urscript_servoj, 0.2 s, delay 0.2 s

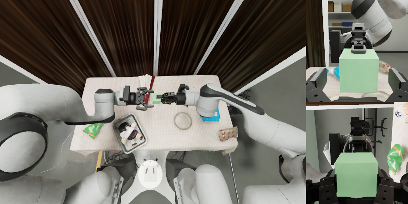R joints 97 -70 -103 -140 31 137 -80, 461 -51 240, -2 100 0, 0 0 -100, 44. L joints 33 22 -36 -136 -86 102 109, 462 -18 238, 2 -100 1, -100 -2 0, 85. Camera 182 -19 861, 38 0 -92, 2 -100 1
servoj([1.6959, -1.2253, -1.7978, -2.4355, 0.5362, 2.3881, -1.3942]) # right
rq_move(122) # right
servoj([0.5776, 0.3839, -0.6274, -2.3720, -1.5051, 1.7834, 1.9010]) # left
rq_move(1) # left

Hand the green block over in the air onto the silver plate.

servoj([1.6480, -1.1912, -1.8040, -2.4305, 0.5175, 2.3373, -1.3763]) # right
rq_move(242) # right
servoj([0.6719, 0.3703, -0.5661, -2.3729, -1.3792, 1.6907, 1.8823]) # left
rq_move(0) # left
